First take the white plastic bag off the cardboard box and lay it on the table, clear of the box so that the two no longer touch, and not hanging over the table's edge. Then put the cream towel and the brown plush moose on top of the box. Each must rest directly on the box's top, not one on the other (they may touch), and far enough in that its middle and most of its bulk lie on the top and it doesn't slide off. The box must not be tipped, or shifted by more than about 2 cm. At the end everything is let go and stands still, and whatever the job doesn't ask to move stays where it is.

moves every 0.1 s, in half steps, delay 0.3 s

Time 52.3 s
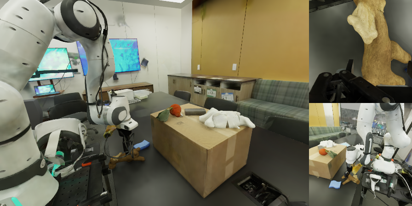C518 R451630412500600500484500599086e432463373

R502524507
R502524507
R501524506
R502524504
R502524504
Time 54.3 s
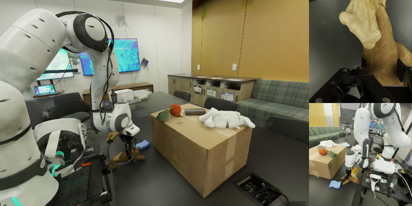C518 R453639414501600501484499599048e433471379

R490508490
R490508490
R490508490
R490508490
R490508490
R490508490
R490508490
R490508490
R490508490
R494460492
R495412493
R497364495
R500324497
R502346494
R503338487
R502336481
R500372482
R501406480
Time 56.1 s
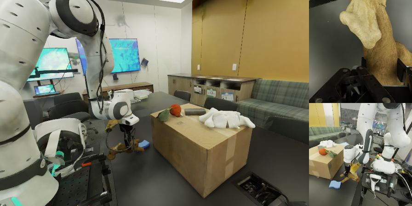C518 R453622416500600500485501599048e430459369

R499442479
R498468480
R499478486
R502478488
R502478491
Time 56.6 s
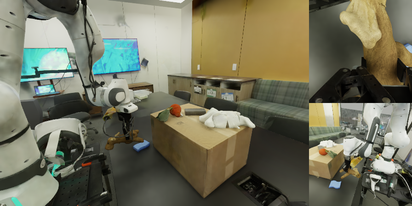C518 R453606416500600499485501599048e423448358

R502480494
R501486496
R498494499
hold
R500504503
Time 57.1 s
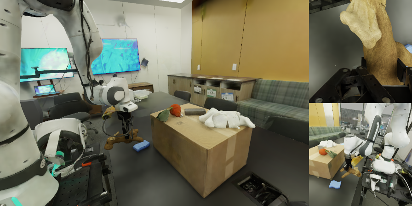C518 R453604414500600500484500599048e422446356

R500506503
R502506504
R502506504
R502506504
R502506504
R502506504
R502504504
R502504504
R503502505
R503502505
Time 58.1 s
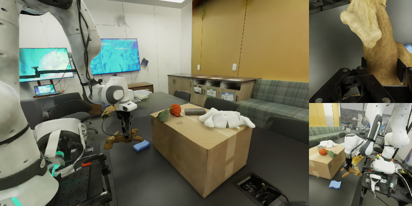C518 R453603413500600499483501599048e421445355

R503502505
hold
hold
hold
hold
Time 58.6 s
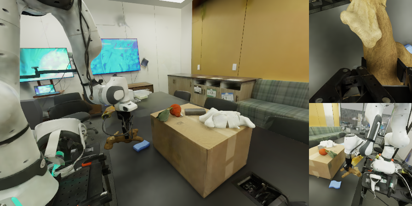C518 R453604414500600499483501599048e421446355

hold
R508454491500510500490
R514410483500522500490
R522368474500530500490
R524338468501530498490
R522324461500530497490
R517324454500532497490
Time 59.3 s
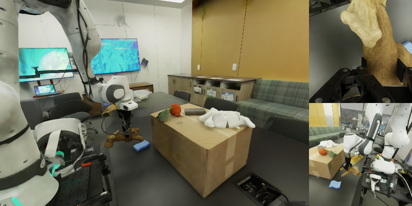C518 R454600414499600500491500600048e419444352

R522334448498534499490
R529342446498538499490
R554362446498544499490
R576378446498548499490
R589414452498548499490
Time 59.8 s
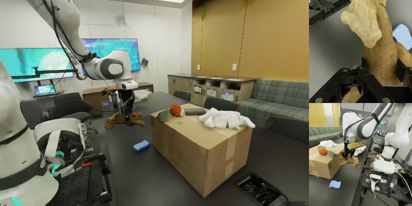C518 R460571410499600501511500599048e403436336

R592444457497544500490
R591466461497540500490
R593484465496538502490
R596496468496536502490
R602502470493534502490
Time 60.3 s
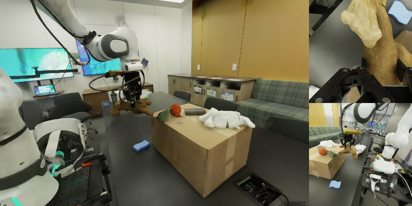C518 R475552403501600502537498593048e396435328

R576506477493524502490
R577506478493524502490
R583506475492524501490
R594502471492528501490
R577502473493522499490
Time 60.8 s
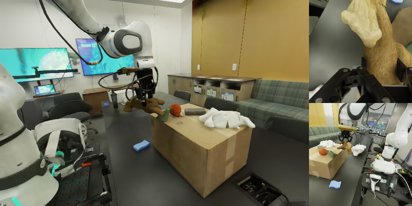C518 R490551398500600503554497584048e403435331

R580504472493522499490
R585504472492524501490
R595502469492528501490
R577502473492522501490
R583504472492524501490
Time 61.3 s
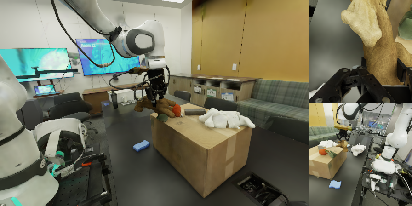C518 R503551395500600503565497576048e411437334

R585504472492526501490
R596504468492528501490
R577502473493522499490
R581506471492524501490
R585508472493528502490
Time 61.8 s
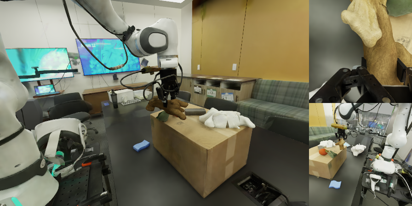C518 R517551392500600503575498566048e420440337

R595508469493530502490
R599524468493530502490
R598542469494528501490
R582548476494522501490
R557560485496516502490
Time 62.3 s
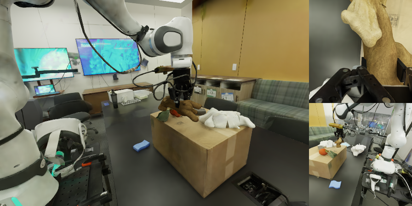C518 R531552388500600502584498554048e429444340

R535564492496510502490
R522562495497506500490
R518554497
R515538497
R514530496
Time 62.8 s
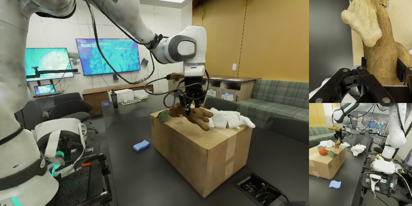C518 R541562385499600500589501546048e439450343

R511524496
R511522496
R509524495
R509528495
R508530494
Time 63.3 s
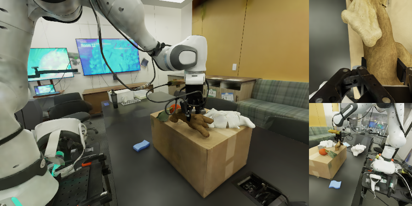C518 R542569385499600500589501546048e442453344

R507532495
R505528494
R504528493
R504528493
R504528493
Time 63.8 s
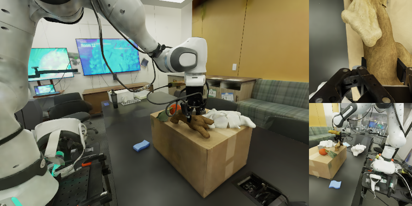C518 R543570385499600500589501546048e443454345

R504528493498504499531
R504528493498504499531
R504528493498504499531
R504522493498504499522
R501512493498504499513
R501500493
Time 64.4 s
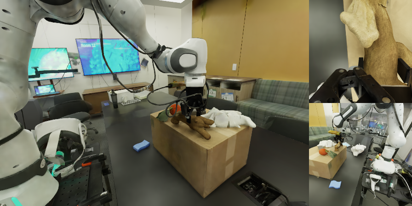C518 R543572385499600500589501545066e443454345

R499494494
R498492496
R498492496
R498492496
R498492496
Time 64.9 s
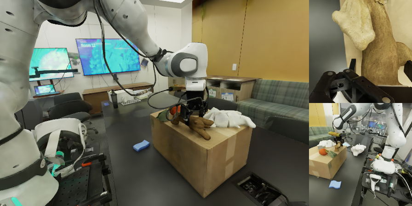C518 R544575385500600500590500544079e444455346

R497494497
R497494497
R494496498
R494498498
R494500498
hold
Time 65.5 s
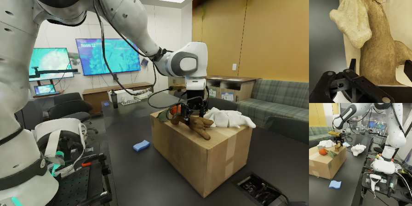C518 R544574385500600500590500544079e444455345

hold
R499462502
R499424502
R496388499
R493366499
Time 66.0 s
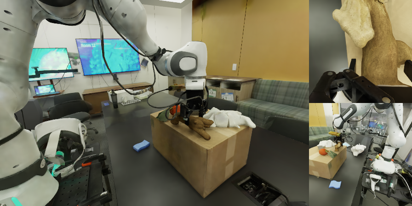C518 R543573384500600499590500544079e443454345

R485360496500500503505
R478366492500500503505
R468374489500500503507
R460380485
R470416489
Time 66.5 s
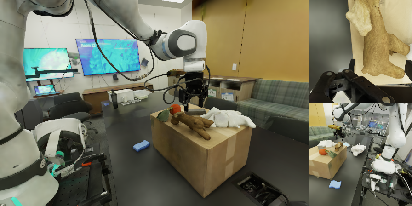C518 R542554384501600500590499544082e436448342

R482454493
R491486498
R497506500
R499510502
R502506501
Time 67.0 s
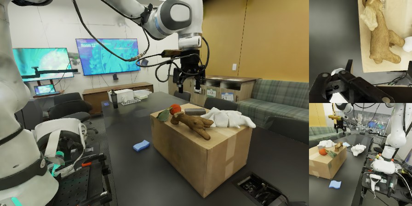C518 R537535382501600501590499544088e427443337

R503504503
R505502504
R505502504
R506500505
R506500505
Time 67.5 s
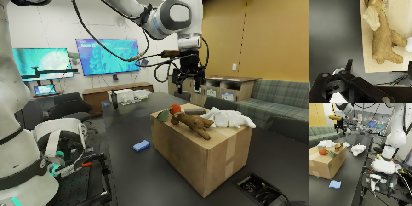C518 R536536381500600500590500544088e427443337

R507498504
R506498502
R504498501
hold
hold
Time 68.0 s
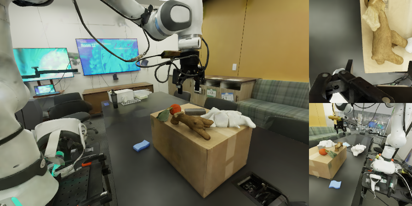C518 R536536382500600500590500544088e427443338

hold
hold
hold
hold
hold
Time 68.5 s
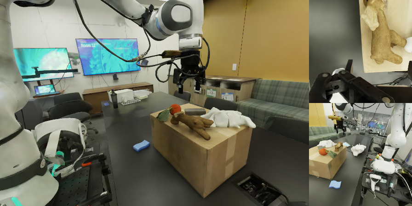C518 R537536382500600500590500544088e428443338

hold
hold
hold
hold
hold
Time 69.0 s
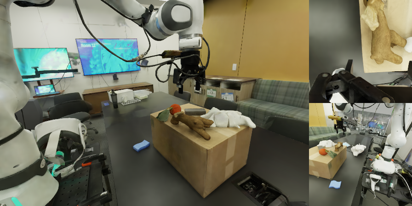C518 R537536382500600500590500544088e428443338

hold
hold
hold
hold
hold
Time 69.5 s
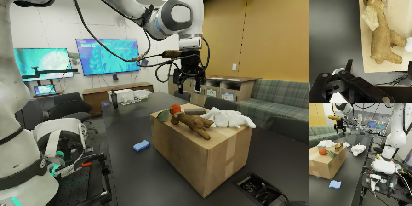C518 R537536382500600500590500544088e428443338

done
